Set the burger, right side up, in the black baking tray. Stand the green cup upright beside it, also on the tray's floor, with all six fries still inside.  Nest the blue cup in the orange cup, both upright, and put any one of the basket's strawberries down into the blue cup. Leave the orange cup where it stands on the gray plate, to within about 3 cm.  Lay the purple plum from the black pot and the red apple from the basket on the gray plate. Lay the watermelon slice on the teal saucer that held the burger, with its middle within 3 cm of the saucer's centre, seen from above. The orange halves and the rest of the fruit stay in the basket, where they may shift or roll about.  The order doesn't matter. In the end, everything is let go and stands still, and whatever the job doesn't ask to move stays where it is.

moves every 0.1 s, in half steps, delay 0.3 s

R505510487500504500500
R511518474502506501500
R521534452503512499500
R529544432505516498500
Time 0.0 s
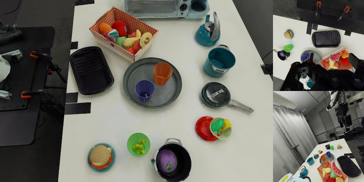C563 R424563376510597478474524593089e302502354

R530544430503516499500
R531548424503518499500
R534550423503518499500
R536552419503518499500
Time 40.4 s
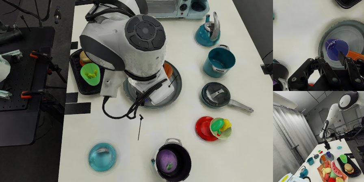C563 R502639321501599516515484598044e404512342

R523540499
R523534499498500495500
R523534499498500495500
R524534497498500495500
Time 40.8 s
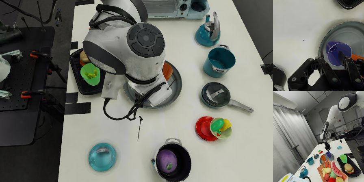C563 R501644322499599516515484598044e406514342

R524534497498502495500
R524536497498502495500
R524532497499502493500
R524526497499502493500
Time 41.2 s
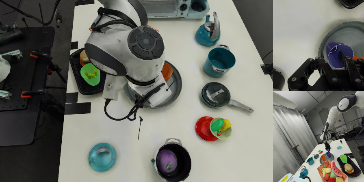C563 R501646323499599516515485598044e407515342

R524520497499502493500
R522516496
R522516496
R522516496500502496460
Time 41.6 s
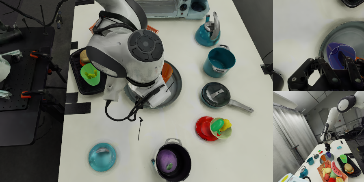C563 R501649323500599515515485598044e408516342

R519516499500502496460
R516512499502500496460
R512506499501500498469
R508502497501498498479
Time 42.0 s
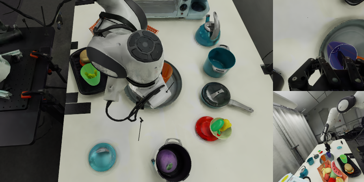C563 R502650322501599515515485598036e408517342

R505498498500498500488
hold
hold
R496498500
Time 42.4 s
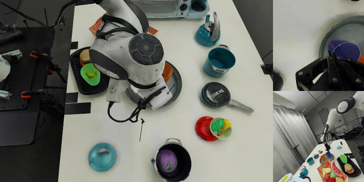C563 R504651322502599515516485598003e409518342

R496498500
R496498500
R496498500
R496498500
R496498500
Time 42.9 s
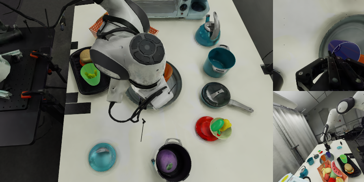C563 R505651322503599515516485598003e409519342

R496498500
R496498500
R496498500
hold
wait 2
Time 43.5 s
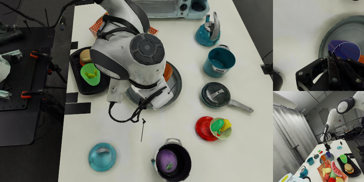C563 R504651322502599515515485598003e409519342

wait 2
R498472499
R498446499
R501404503
R500372504
R513358518498494499497
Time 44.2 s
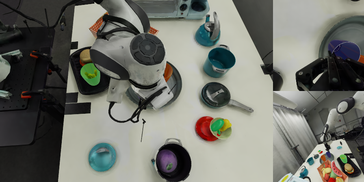C563 R504650322502599515515485598003e409518342

R524358531497490501497
R540396548497486501497
R553434557497484501497
R561468559496482503497
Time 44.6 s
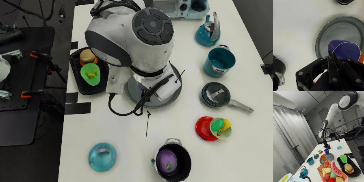C563 R507630324502599517511483598003e404512343

R569494561496480503497
R579510560496478503497
R579518555497480501497
R567538540497484501497
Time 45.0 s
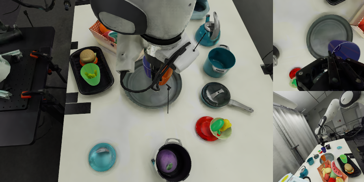C563 R512619332501599517501483599003e403511346

R556554527497488501497
R537562511497492501497
R527562501
R522558498
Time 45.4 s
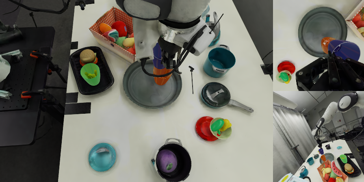C563 R521620342498599516491484598003e409517348

R520554497
R522552498
R522552496498500495497
R523554499499500493497
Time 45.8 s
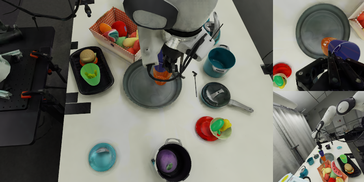C563 R522627342496599516490484598003e413521348

R523554499499500493497
R522542500499500493497
R521540500499500493497
R520536501499500493497
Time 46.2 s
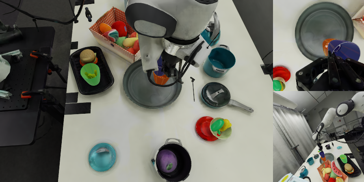C563 R522633342495599516490484598003e414524347

R520536501499500493497
R520532501501500494497
R517530502
R518530500501502494497
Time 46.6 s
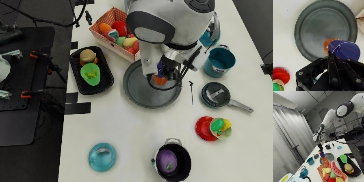C563 R522638342495599515489484598003e416526347

R520530501499502493497
R520532501499502493497
R519528503501502494497
R517524502
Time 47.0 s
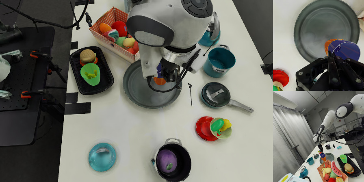C563 R522641342495599515489484598003e416527347

R517518502
R517518502
R517520502501500494525
R517520502501500494525
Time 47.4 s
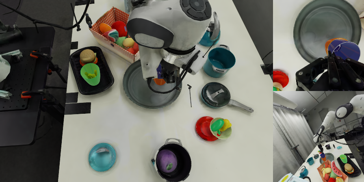C563 R523642342496599515489485598003e417528347

R515518501500500496523
R510510498499500497514
R506502497499500497505
R504496497
